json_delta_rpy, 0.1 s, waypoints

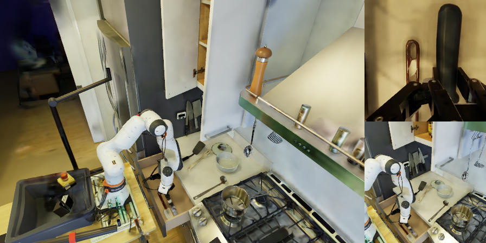R 328 -6 -154, 1 23 -97, 100 -2 1, 28. Camera -19 -980 1290, 36 72 -59, 89 -45 0

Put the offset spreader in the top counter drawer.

{"arm": {"position": {"x": -2.2, "y": -8.6, "z": -13.1}, "rotation": {"roll": -2.9, "pitch": 0.7, "yaw": 1.0}, "grip": 0.00}}
